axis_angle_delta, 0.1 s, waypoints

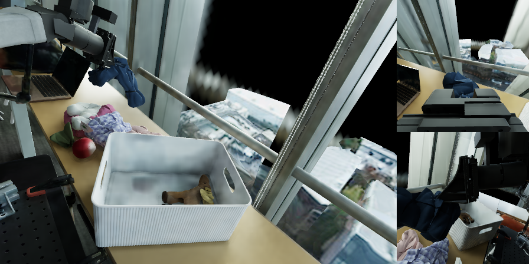R 516 349 314, 80 49 -35, 50 -87 -6, 11. Camera 272 -377 537, 62 62 -48, 77 -59 23

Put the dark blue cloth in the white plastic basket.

position: -1.6 -9.4 5.2; rotation: -0.09 0.14 -0.99 7.1; gripper: 0.0
